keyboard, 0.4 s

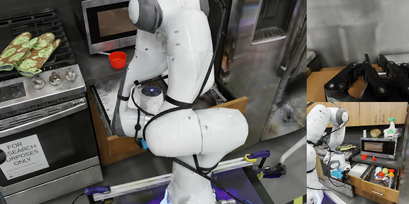R -14 999 786, -2 100 7, -95 0 -30, 28. Camera 895, 0 68 73, 100 0 0

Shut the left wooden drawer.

-
